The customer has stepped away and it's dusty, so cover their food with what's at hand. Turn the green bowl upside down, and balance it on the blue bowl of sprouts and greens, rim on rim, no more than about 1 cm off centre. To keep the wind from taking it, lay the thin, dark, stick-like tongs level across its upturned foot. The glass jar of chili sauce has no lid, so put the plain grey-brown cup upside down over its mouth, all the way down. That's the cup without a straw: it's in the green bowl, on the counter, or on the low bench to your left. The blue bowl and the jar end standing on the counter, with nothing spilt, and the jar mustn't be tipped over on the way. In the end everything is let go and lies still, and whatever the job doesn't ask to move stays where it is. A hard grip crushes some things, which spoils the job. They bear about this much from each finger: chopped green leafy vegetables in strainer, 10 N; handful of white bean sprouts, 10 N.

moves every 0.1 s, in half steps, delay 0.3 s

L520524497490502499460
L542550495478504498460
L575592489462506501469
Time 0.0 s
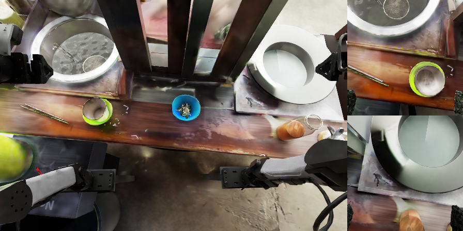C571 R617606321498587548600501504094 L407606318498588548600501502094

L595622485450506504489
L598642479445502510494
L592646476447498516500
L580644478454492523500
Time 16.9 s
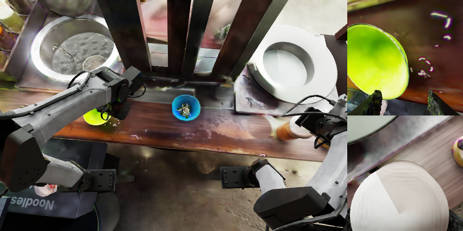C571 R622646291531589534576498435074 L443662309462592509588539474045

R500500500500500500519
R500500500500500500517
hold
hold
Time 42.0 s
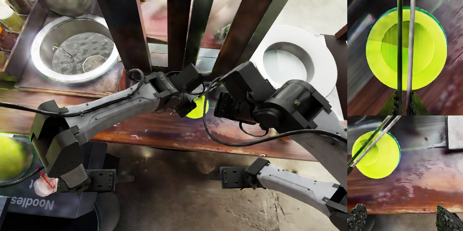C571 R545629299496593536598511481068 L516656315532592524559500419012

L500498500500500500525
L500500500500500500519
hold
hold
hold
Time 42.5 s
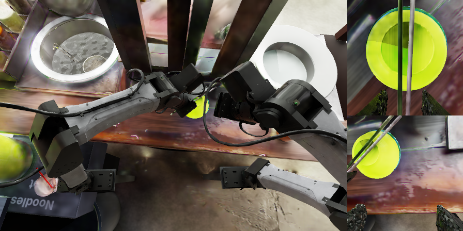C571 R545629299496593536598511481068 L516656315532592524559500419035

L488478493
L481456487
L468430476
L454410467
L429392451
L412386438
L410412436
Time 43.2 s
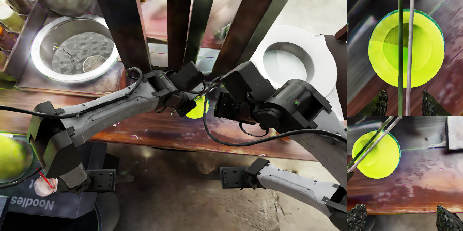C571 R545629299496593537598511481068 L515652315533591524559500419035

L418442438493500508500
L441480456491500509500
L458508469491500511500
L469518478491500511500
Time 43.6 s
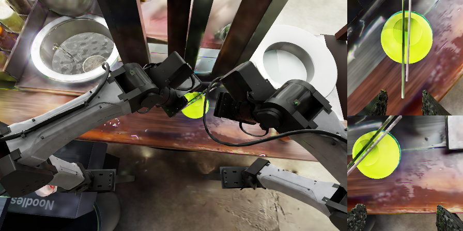C571 R545629299496593537598511481068 L507633308537589527559500419035

L475518480493500510500
L475518482493500510500
L477516482493500508500
L479514484493500508500
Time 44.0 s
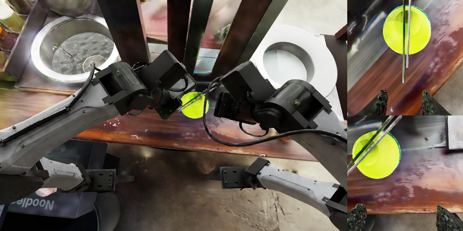C571 R545629299496593537598511481068 L503630306536589527559501419035

L485506489
L492500493
L498500496
L500500498
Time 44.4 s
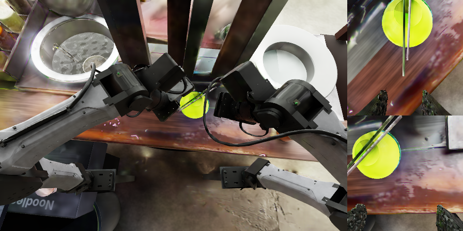C571 R545629299496593537598511481068 L501633304533591524559501419035

hold
hold
hold
hold
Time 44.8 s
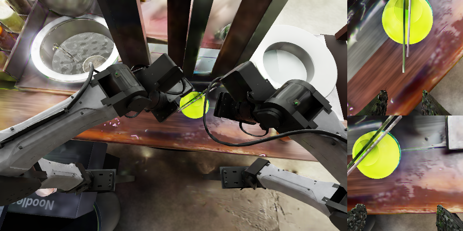C571 R545629299496593536598511481068 L500632304532592524559501419035

hold
hold
hold
hold
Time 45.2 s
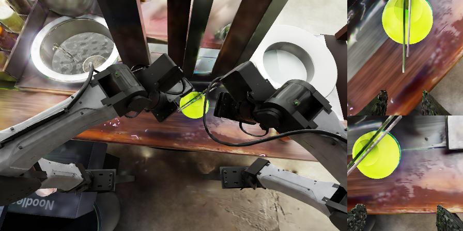C571 R545629299496593536598511481068 L500632304532592524559501419035

hold
hold
hold
hold
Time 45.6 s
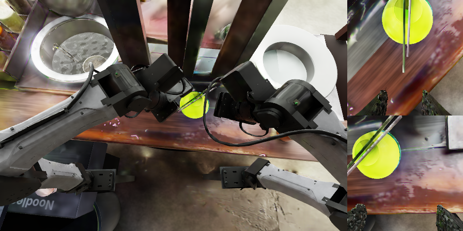C571 R545629299496593536598511481068 L500632304532592524559501419035

done
